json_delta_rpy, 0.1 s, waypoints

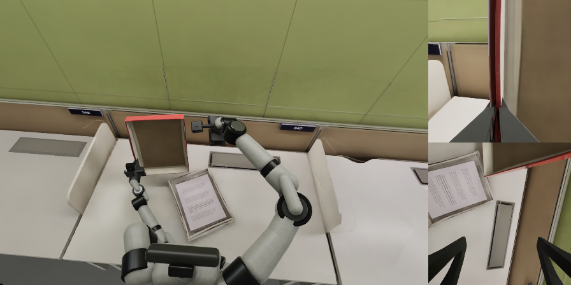R 496 -30 533, 30 31 -90, 92 15 36, 79. L 540 387 231, 98 17 11, 17 -98 -1, 2. Camera -113 -68 1244, 63 3 -78, 8 -100 2

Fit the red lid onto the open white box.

{"right": {"position": {"x": 18.4, "y": 21.5, "z": 20.0}, "rotation": {"roll": 0.7, "pitch": 2.5, "yaw": 2.4}, "grip": 0.90}, "left": {"position": {"x": 6.1, "y": -14.6, "z": 5.0}, "rotation": {"roll": 1.0, "pitch": -8.3, "yaw": 2.6}, "grip": 0.00}}
